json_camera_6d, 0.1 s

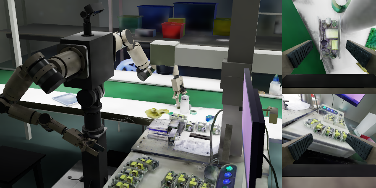R -180 264 1481, 87 47 -18, -22 5 -97, 76. L 276 67 2221, 21 96 18, -61 27 -74, 76. Camera 833, 0 -94 -34
{"right": {"position": [-0.180, 0.264, 1.481], "rotation": [0.447, -0.883, -0.144, -0.225, 0.046, -0.973], "gripper": 0.076}, "left": {"position": [0.276, 0.067, 2.221], "rotation": [0.764, -0.050, -0.643, -0.609, 0.273, -0.745], "gripper": 0.076}}

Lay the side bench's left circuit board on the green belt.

{"right": {"position": [-0.180, 0.264, 1.481], "rotation": [0.447, -0.883, -0.144, -0.225, 0.046, -0.973], "gripper": 0.076}, "left": {"position": [0.276, 0.070, 2.222], "rotation": [0.765, -0.048, -0.643, -0.609, 0.273, -0.745], "gripper": 0.076}}
